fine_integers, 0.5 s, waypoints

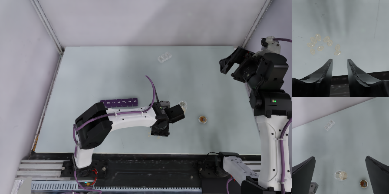R 303 -293 382, 95 5 -32, -8 -92 -37, 85. L 161 -38 47, 28 -6 -96, -11 -99 3, 24. Camera -177 14 963, 51 2 -86, 1 -100 -1
30297,-29324,38155,-23202,4147,-16464,8500,16094,-3820,4736,30609,-1691,4486,2403

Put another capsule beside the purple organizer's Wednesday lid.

30299,-29333,38170,-23201,4147,-16475,8500,16284,-3244,4097,31048,-1728,4734,2419
